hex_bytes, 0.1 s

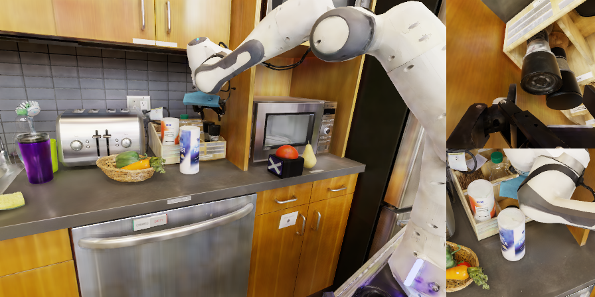R -42 175 1036, 15 84 52, -96 1 27, 73. Camera 367, 1 29 96, 100 -5 0

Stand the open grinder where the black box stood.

7FD7FB88F800800800284
